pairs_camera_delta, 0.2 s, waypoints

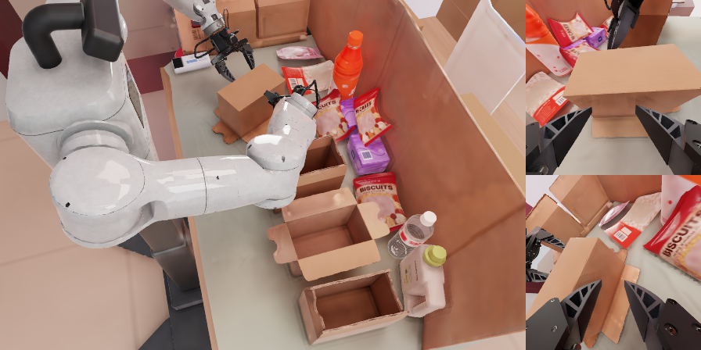R 55 -225 1155, -9 -31 95, 79 55 26, 38. L -67 -345 1223, 52 78 36, -74 62 -27, 82. Camera 993, 0 -51 -86

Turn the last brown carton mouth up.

R: position x=-4 y=-3 z=+12 rotation rx=+0.5 ry=+0.5 rz=-0.2 grip=+1 | L: position x=+0 y=-1 z=+0 rotation rx=+0.1 ry=-0.2 rz=-0.1 grip=-1
